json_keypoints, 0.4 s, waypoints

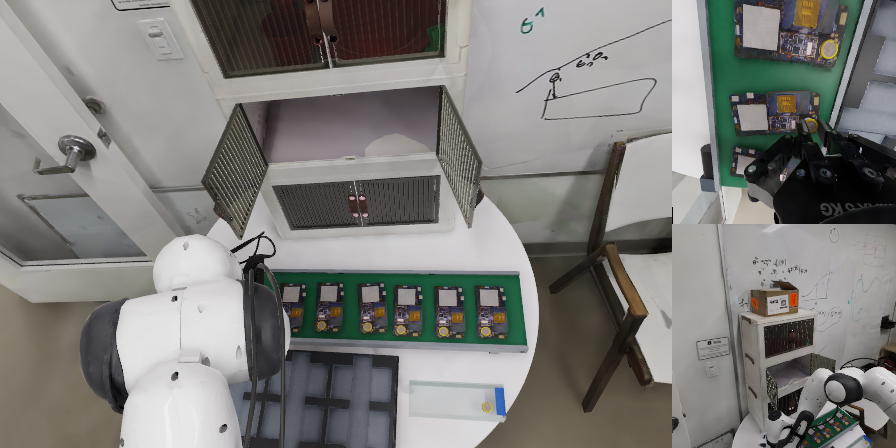R 538 273 71, 0 1 -100, -98 -21 0, 20. Camera 166 -185 1166, 50 20 -84, 14 -98 -15
{"arm": {"points": [538.2, 271.5, 190.7, 557.3, 276.9, 70.7, 518.5, 268.7, 70.7]}}

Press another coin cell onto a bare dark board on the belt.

{"arm": {"points": [540.5, 273.6, 198.3, 550.4, 275.2, 78.3, 530.8, 270.9, 78.3]}}
